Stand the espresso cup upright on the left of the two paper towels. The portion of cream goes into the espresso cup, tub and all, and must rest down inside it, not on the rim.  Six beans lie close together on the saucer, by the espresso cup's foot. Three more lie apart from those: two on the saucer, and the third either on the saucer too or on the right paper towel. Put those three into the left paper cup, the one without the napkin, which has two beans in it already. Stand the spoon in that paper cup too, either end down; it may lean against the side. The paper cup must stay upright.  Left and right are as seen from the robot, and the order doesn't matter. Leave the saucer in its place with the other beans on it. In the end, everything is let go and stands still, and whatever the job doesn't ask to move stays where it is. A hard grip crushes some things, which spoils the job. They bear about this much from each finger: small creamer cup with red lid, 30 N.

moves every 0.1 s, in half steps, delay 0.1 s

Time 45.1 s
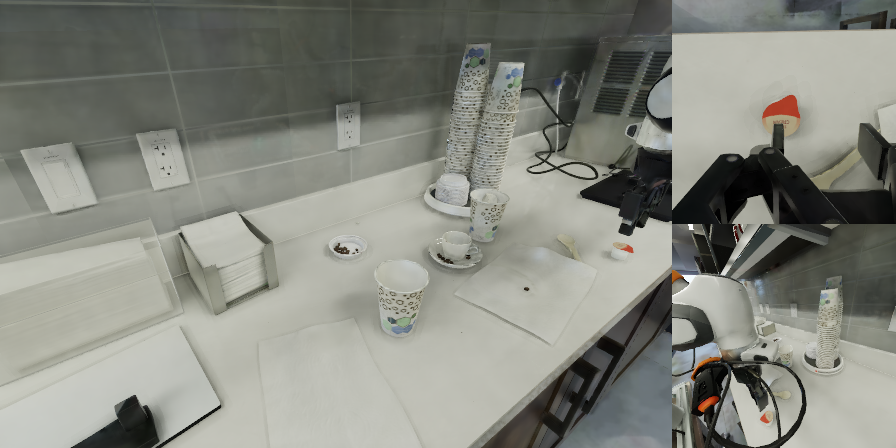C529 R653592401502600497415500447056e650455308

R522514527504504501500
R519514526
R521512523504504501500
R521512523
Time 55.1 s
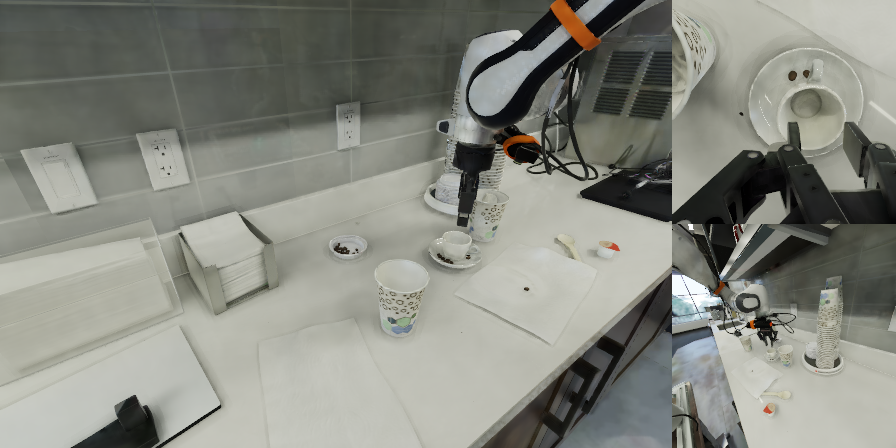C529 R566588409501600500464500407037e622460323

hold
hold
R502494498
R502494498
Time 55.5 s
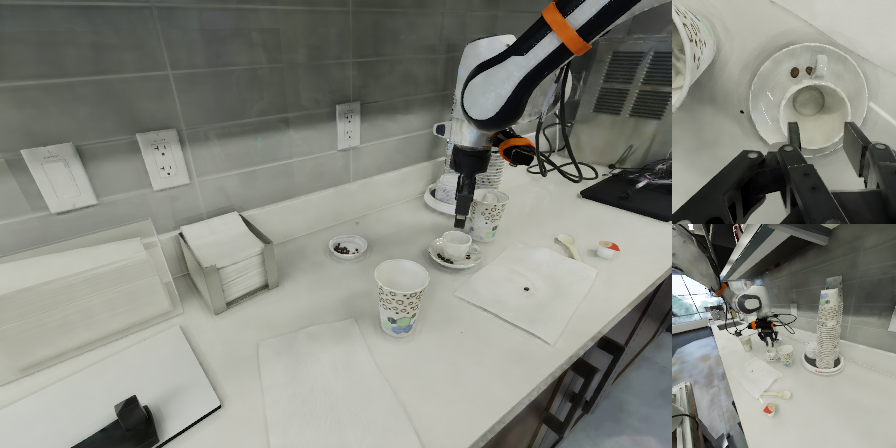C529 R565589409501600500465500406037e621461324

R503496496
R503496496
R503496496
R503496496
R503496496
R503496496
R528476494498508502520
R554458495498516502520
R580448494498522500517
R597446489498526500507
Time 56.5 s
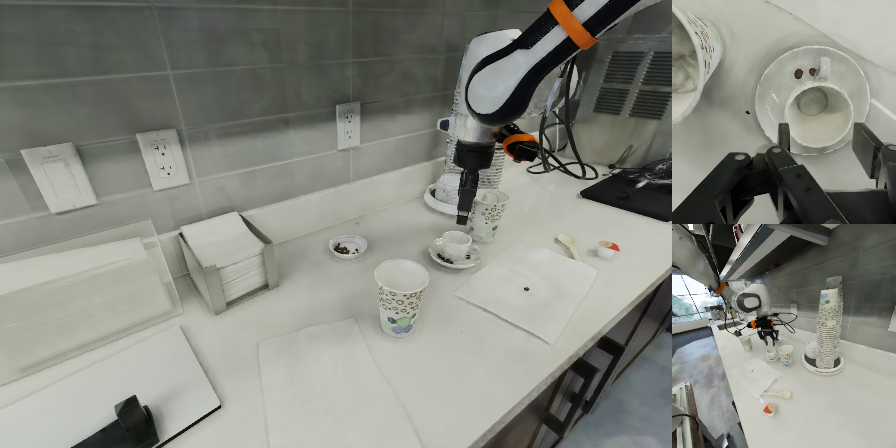C529 R568586410500600500462500408053e623460323

R589454484498524498500
R592464482499526496500
R597472483499526496500
R587482485499524494500
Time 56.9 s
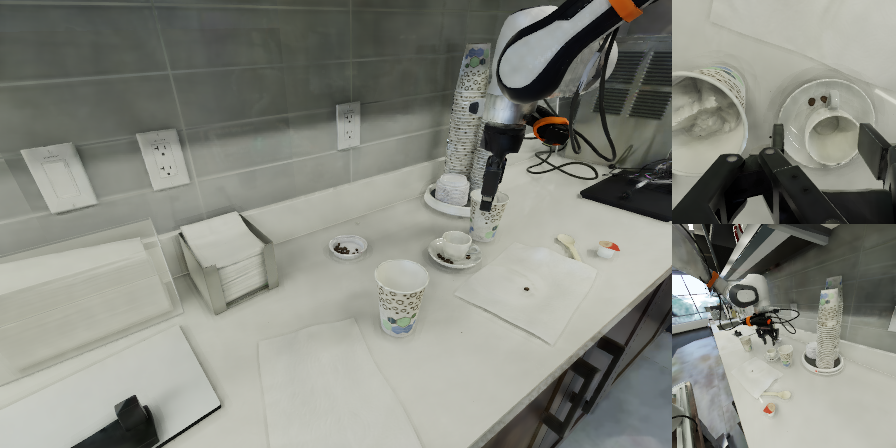C529 R582579410498600499451498413056e632457317

R593488486499524494500
R597492487499524494500
R585494489499522494500
R591498488499522494500
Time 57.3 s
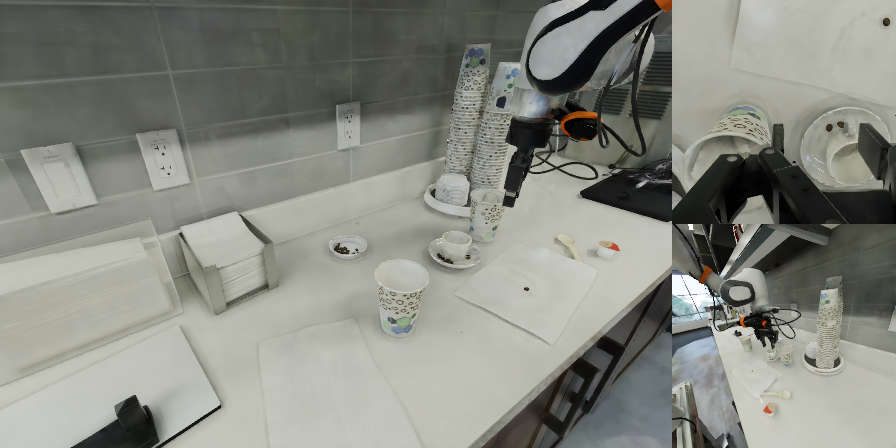C529 R592578410498600499443498418056e637456314

R595502488499524494500
R581504489501522494500
R586508491501522496500
R588512493501524496500
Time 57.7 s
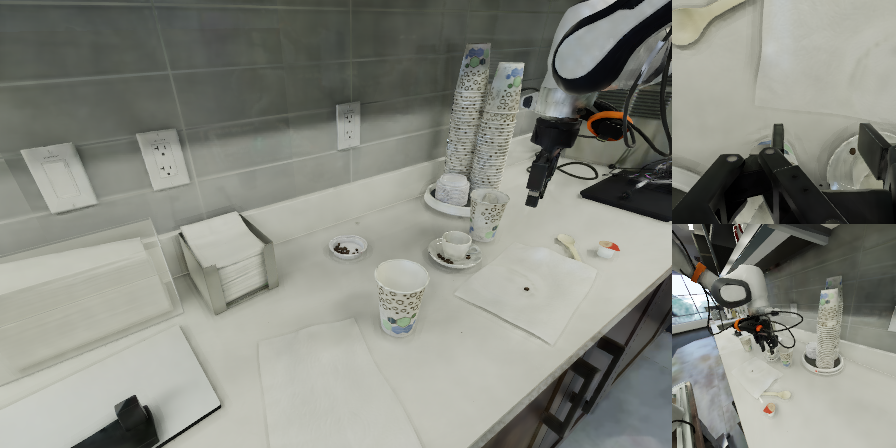C529 R604578409498600498435497424056e641455311

R572510495501520496500
R578516496503522496500
R582520497503524496500
R566518499503518496500
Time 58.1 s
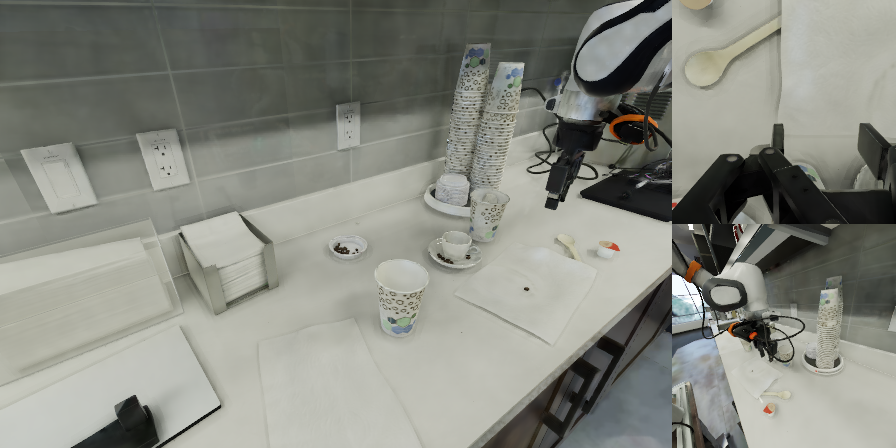C529 R615580408498600498428497430056e644455310

R570522499503520496500
R577524500503522496500
R585530499503524494500
R591534500503524494500
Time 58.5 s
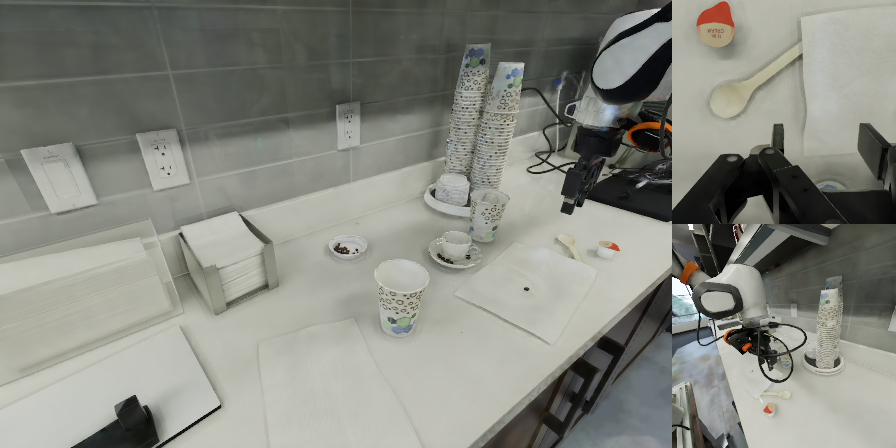C529 R625583408497600498422497437056e646455309

R587536501501524494500
R583540501501524494500
R579542504501522494500
R571542505501520494500
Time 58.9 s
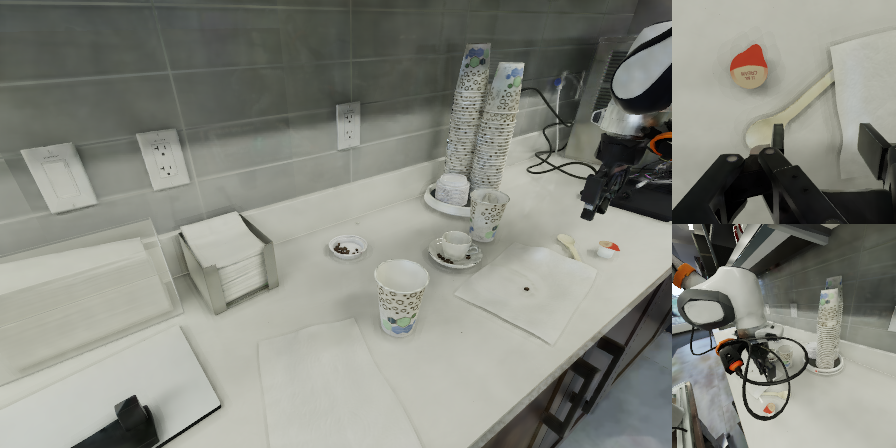C529 R638587407497600499415497447056e647455310

R553536505501516494500
R545532506499514494500
R539530507499514494500
R537528507499514496500
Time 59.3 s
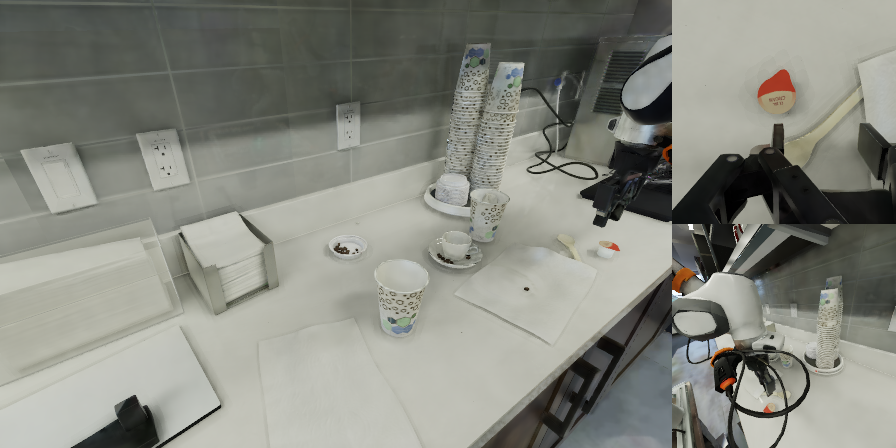C529 R644591407498600499413498451056e647455312

R533526508499512496500
R529524506499510496500
R527522507499510496500
R527522507501508496500
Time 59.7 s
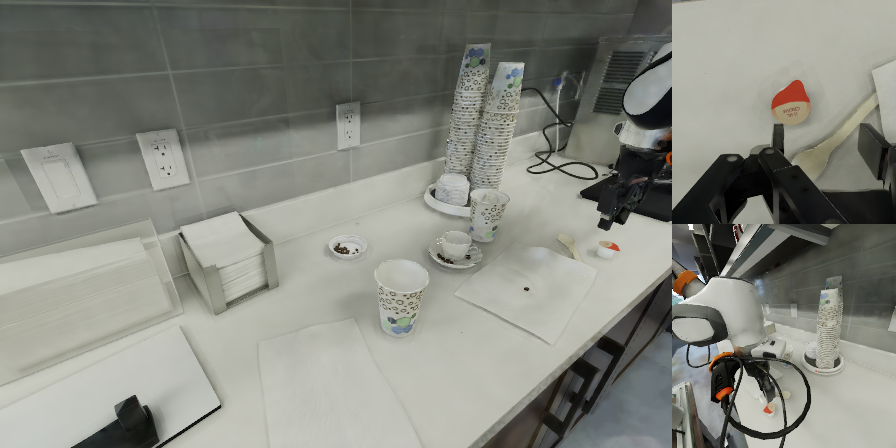C529 R647593407498600499411498455056e646455313

R529522506501508496500
R527522505499508496500
R521518505499506496500
R517516506500506498500
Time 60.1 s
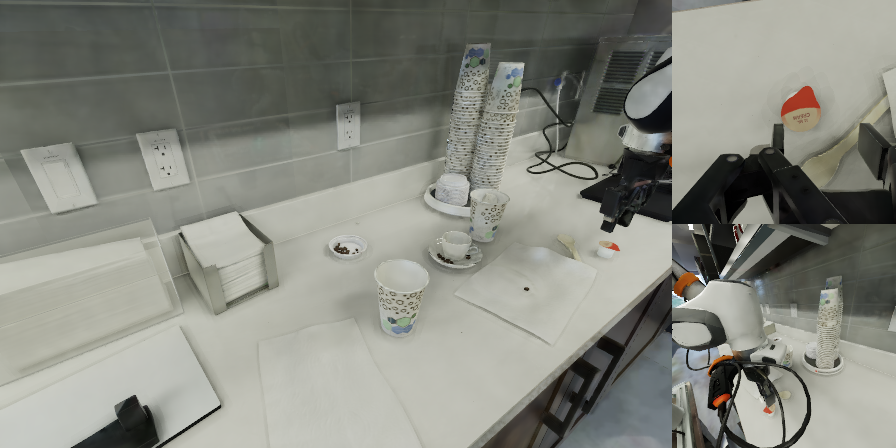C529 R649594407498600499410498457056e646456314

R513512506
R513512506
R513510506
R513510506
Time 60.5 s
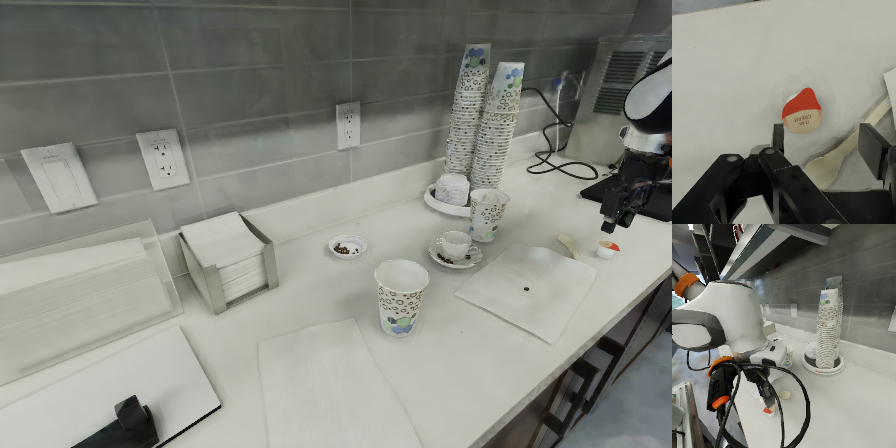C529 R650595407498600499409498458056e646456315

R513510506
R509508505
R505504505
R503500506
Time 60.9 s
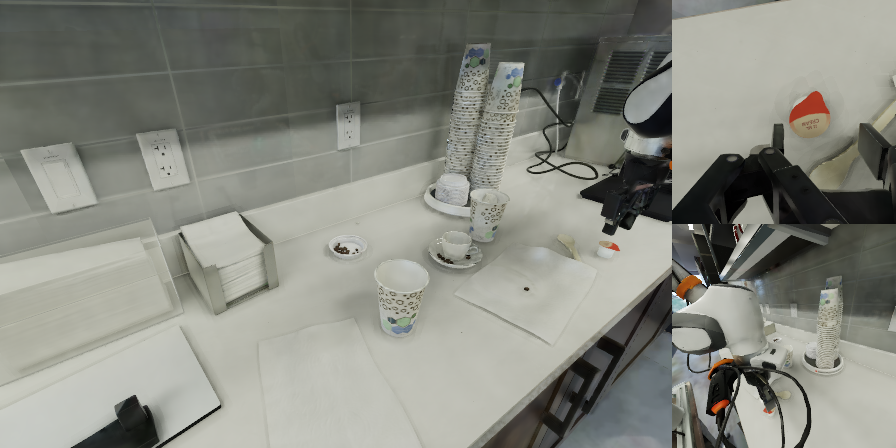C529 R651596407499600499409499459056e645456316

R501496506
R501496504
hold
hold
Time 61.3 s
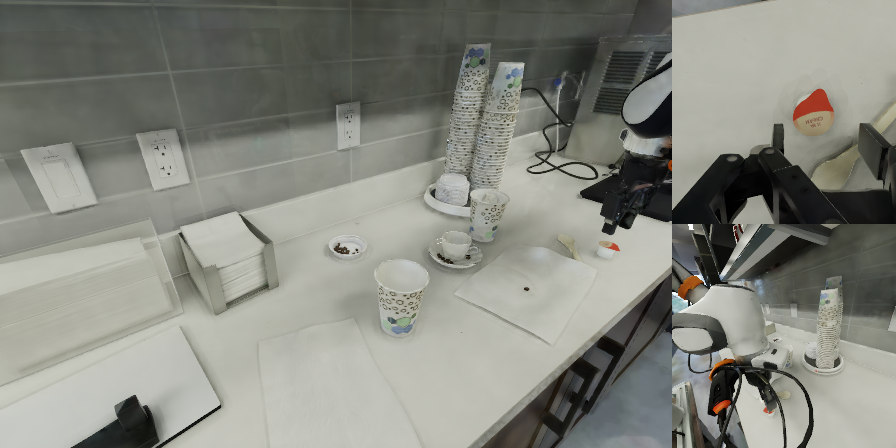C529 R652596408499600500409499459056e645456317

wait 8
R498516498
R498530498
R498534500
R500538502
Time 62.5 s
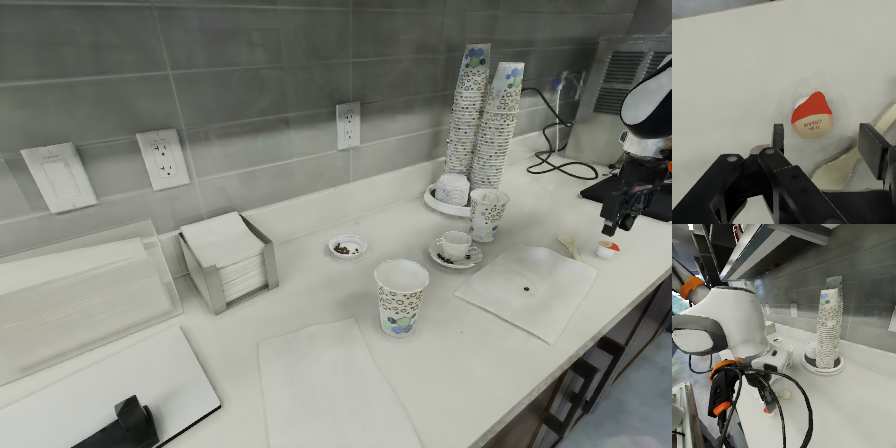C529 R651597407499600498408498460056e644456318

R499538506
R497534508
R495530509
R495526509
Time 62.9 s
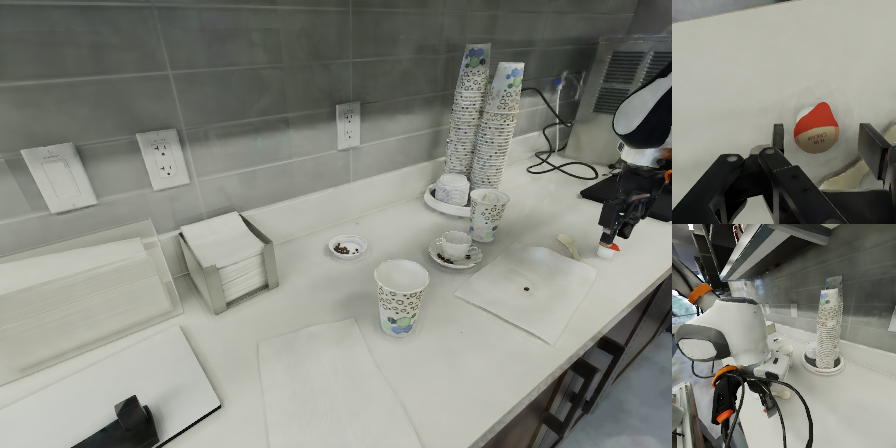C529 R652602407498600497408498460056e642457322

R495524509
R497524508
R497522508
R497516508
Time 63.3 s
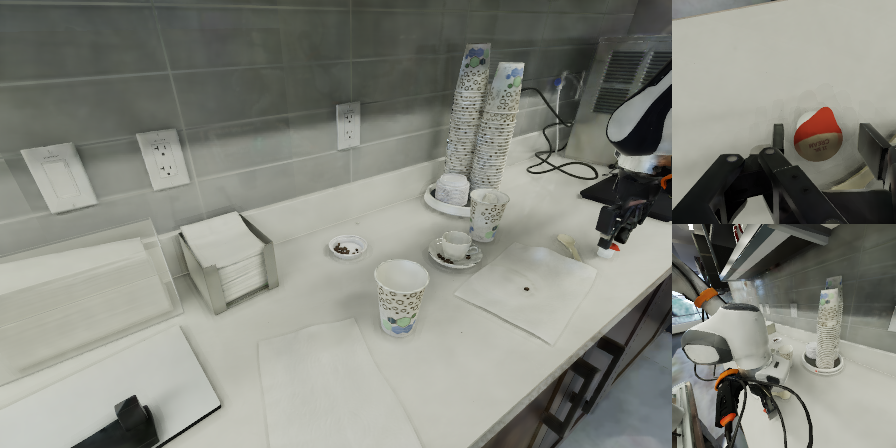C529 R652606407498600497408497460056e640458325

R497510508
R497506508
R497502508
R497502508
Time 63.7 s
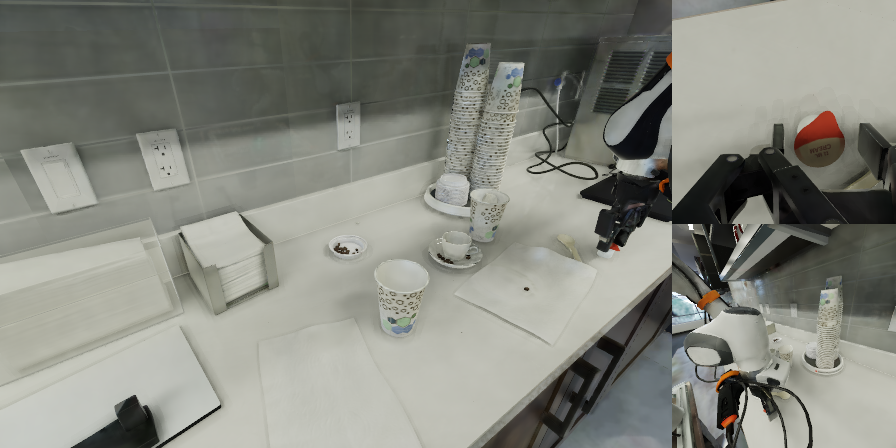C529 R652606407499600497408498460056e640459326

R497502506
R498504502
hold
hold
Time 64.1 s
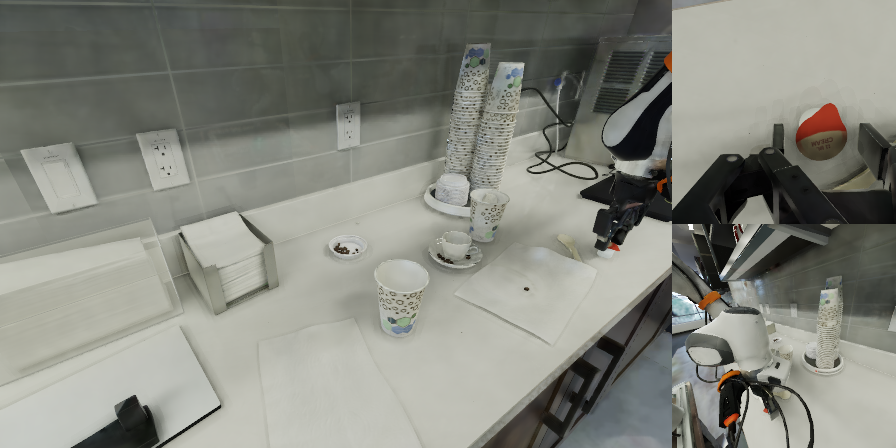C529 R651607408499600499409499459056e639459326

hold
hold
hold
R498498498500500500480
R498498498500500500480
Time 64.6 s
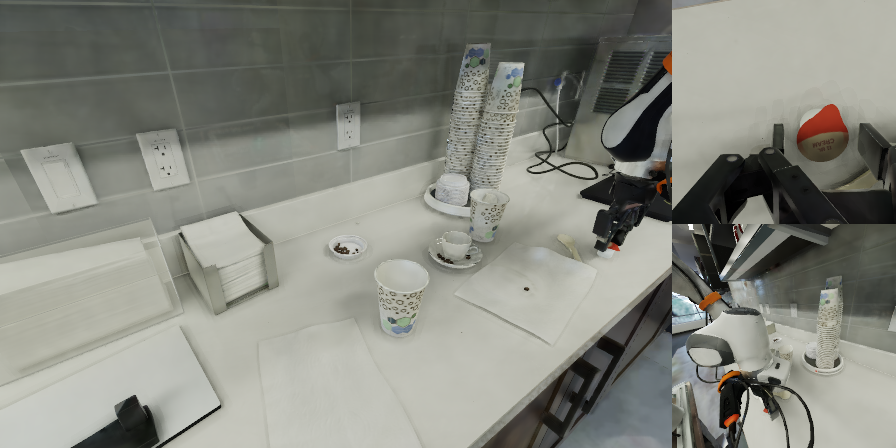C529 R651607408499600499409499459053e639459327

R498498498500500500483
R500498498500500500493
hold
hold
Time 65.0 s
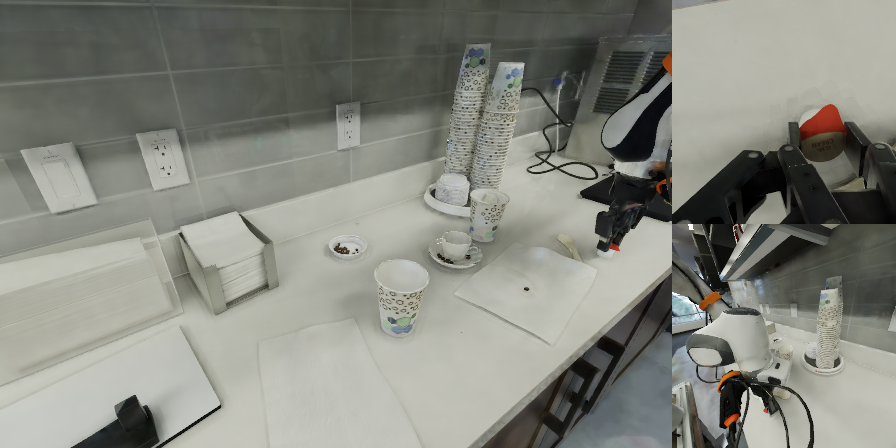C529 R651607408499600499409499459036e639459326

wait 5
R490470497
R478440499
R453428498
R431426495498506502500
R431438493498506502500
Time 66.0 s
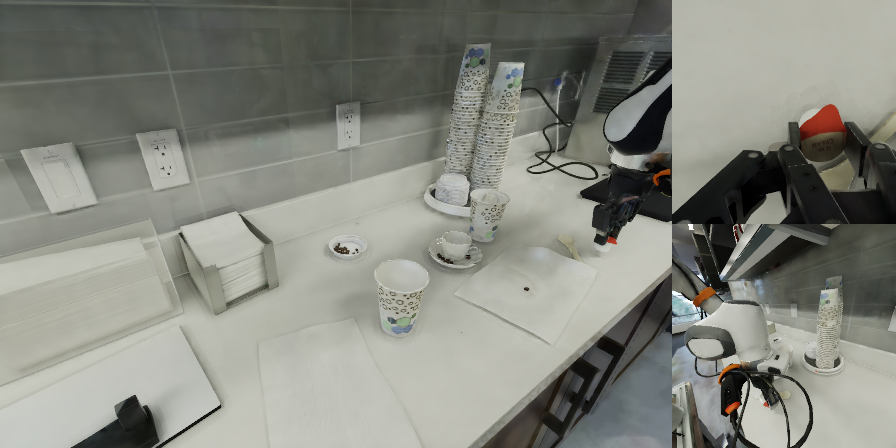C529 R646600409500600500409500458036e641457322

R422452492498506500500
R420462492498506498500
R429470493496506499500
R427474493496506499500
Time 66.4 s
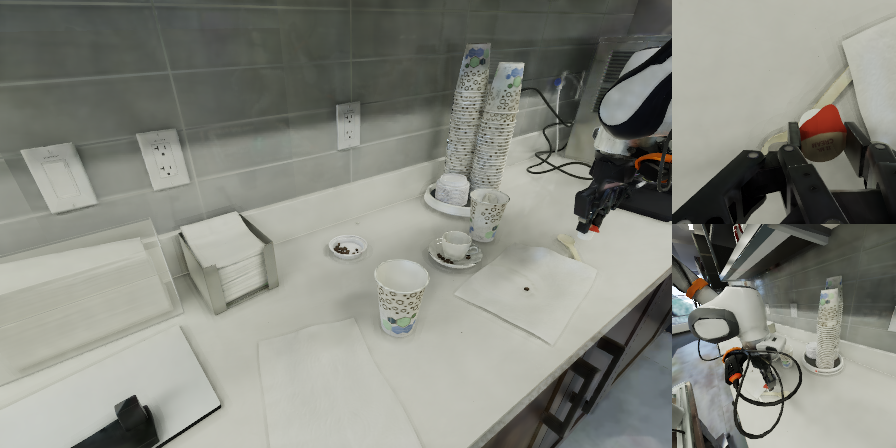C529 R633594408499600501409499459036e643456316

R423476496496506499500
R435478498497506496500
R430476503497506496500
R426476504496506497500
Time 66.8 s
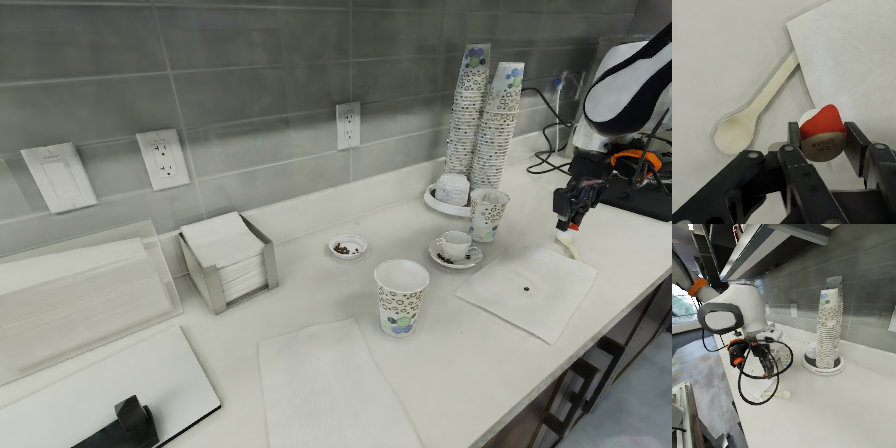C529 R623593407498600501408499460036e642456315

R438478506496506497500
R432480507496506497500
R426482508496508497500
R440488506496506497500
